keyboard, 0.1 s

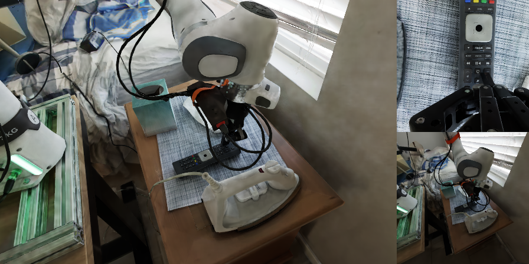R 9 494 409, -22 97 -2, -40 -8 91, 0. Camera 542, -10 73 67, 99 13 0

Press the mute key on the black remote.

> d1 f1 w1
